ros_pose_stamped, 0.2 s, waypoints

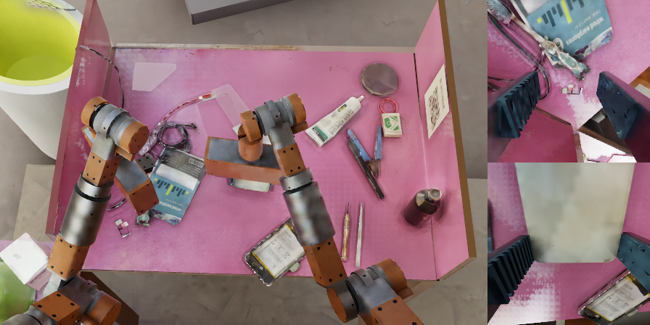R 495 -26 52, 7 -1 -100, -14 -99 1, 74. L 453 197 86, -8 -3 -100, -79 -61 9, 51. Camera 73 -18 1166, 38 1 -92, 2 -100 0
right_pose: {position: {x: 0.4951, y: -0.0256, z: 0.0520}, orientation: {x: 0.997, y: -0.068, z: 0.034, w: 0.005}}
right_gripper: {position: 0.0740}
left_pose: {position: {x: 0.4529, y: 0.1967, z: 0.0857}, orientation: {x: 0.896, y: -0.443, z: -0.031, w: 0.032}}
left_gripper: {position: 0.0512}

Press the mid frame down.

right_pose: {position: {x: 0.4553, y: -0.0362, z: 0.0520}, orientation: {x: 0.984, y: -0.176, z: 0.034, w: 0.009}}
right_gripper: {position: 0.0330}
left_pose: {position: {x: 0.4537, y: 0.1963, z: 0.0862}, orientation: {x: 0.895, y: -0.443, z: -0.031, w: 0.033}}
left_gripper: {position: 0.0522}
